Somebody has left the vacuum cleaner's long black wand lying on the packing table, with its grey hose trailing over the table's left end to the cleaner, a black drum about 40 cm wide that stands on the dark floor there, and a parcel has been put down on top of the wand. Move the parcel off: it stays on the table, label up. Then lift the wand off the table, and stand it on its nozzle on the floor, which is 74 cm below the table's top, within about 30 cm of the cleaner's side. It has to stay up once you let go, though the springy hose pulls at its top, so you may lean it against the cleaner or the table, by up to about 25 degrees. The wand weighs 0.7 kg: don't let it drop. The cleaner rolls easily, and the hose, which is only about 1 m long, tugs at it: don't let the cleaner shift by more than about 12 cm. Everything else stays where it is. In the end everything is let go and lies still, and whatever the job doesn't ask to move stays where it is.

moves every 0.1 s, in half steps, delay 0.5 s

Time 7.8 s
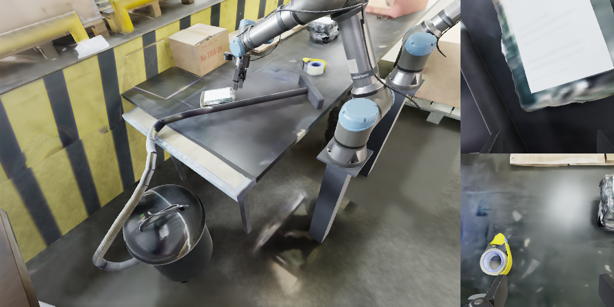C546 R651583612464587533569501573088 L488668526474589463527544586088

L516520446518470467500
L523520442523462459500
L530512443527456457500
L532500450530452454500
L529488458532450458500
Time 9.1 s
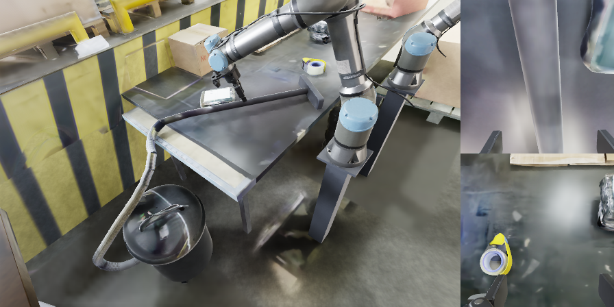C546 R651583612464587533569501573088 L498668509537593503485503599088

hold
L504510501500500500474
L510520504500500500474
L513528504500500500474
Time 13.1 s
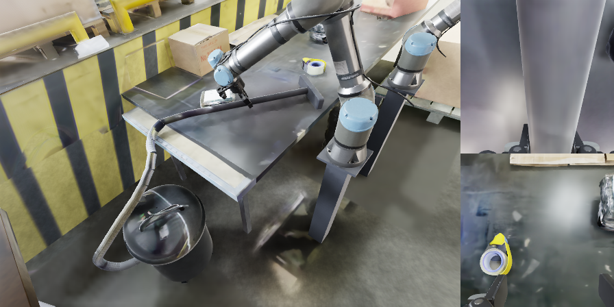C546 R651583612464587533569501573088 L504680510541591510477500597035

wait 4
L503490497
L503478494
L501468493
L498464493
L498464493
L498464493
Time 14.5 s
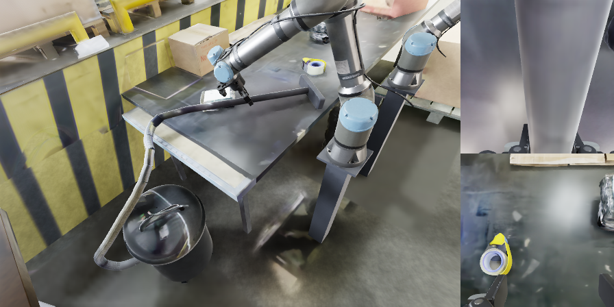C546 R651583612464587533569501573088 L505676509542590509477500597035

L497470494
L498464493
L498464493
L498464493
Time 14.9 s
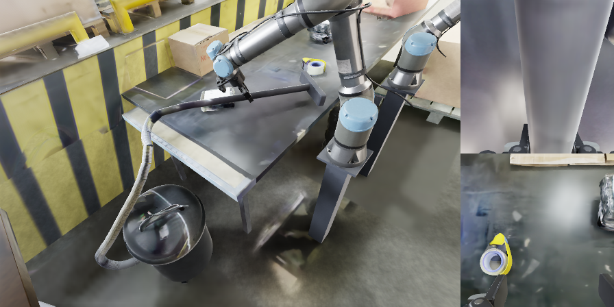C546 R651583612464587533569501573088 L506670508542590509477500597035

L498464493
L498464493
L498464493
L497472494
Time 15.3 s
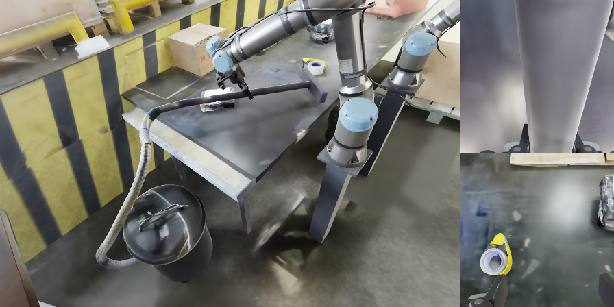C546 R651583612464587533569501573088 L506665507542590509477500597035

L497484497
L497494500
L497496500
hold
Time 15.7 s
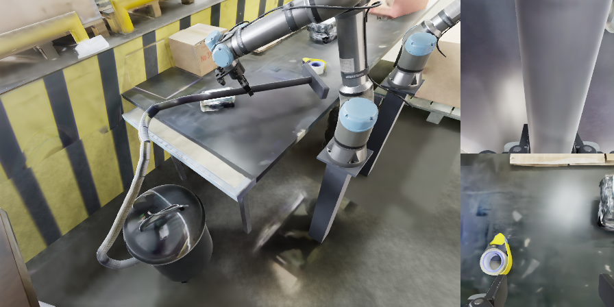C546 R651583612464587533569501573088 L506659506542590509477500597035

hold
hold
hold
hold
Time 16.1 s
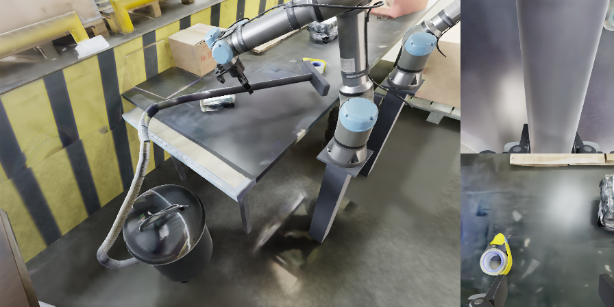C546 R651583612464587533569501573088 L506656505542590509477500597035

hold
L493500496500502500490
L473498482500504503490
L444496463501508504490
L414494439503512506490
L388492417503516506490
L369490391502518507490
L359488364502520507490
L354486337502522507490
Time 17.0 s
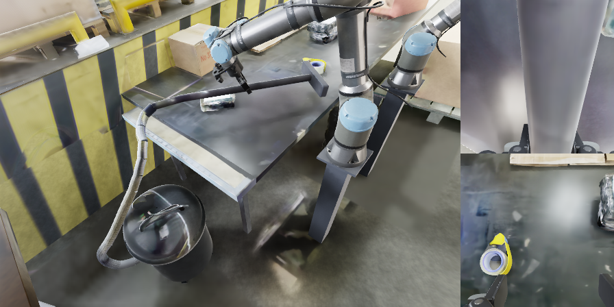C546 R651583612464587533569501573088 L503656503541591509479500598035

L355484316500526506490
L361484295499528504490
L374482273499528501490
L389482258500528500490
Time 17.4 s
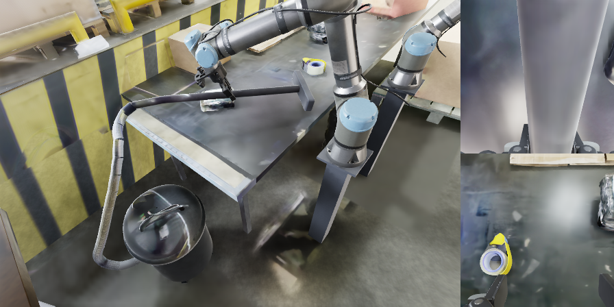C546 R651583612464587533569501573088 L481653487537593507489497599035

L409480249500528497490
L433480247500528494490
L454480248498526493490
L474482259500524492490
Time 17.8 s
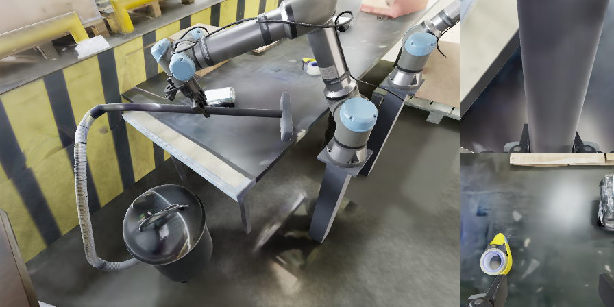C546 R651583612464587533569501573088 L455650452534594501506497600035

L490484274500522492490
L504486296501518490490
L513488324501516490490
L517492358501512490490
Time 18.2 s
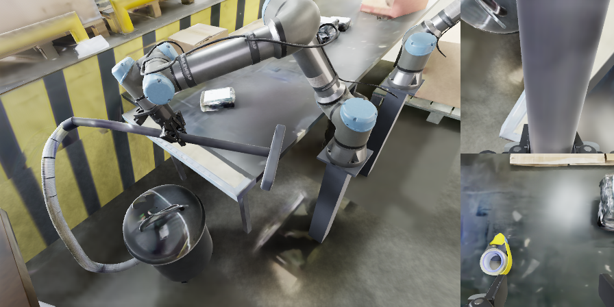C546 R651583612464587533569501573088 L439645406535594495524497597035

L518494395501510493490
L511498436501506496490
L507502473
L501504493
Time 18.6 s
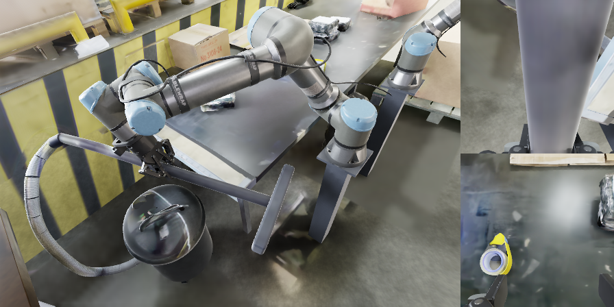C546 R651583612464587533569501573088 L437641365539592490536495593035

L501504499
hold
hold
hold
